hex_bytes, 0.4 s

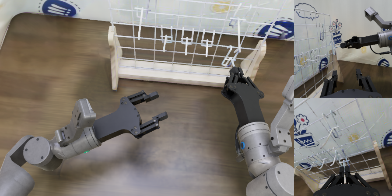R 185 665 375, -10 17 98, 90 44 2, 3. L 22 692 308, 92 -18 35, 35 -2 -94, 42. Camera 905, 0 90 43, 100 0 0

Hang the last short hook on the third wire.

83A8318986D086B630FFF800800800800800800673
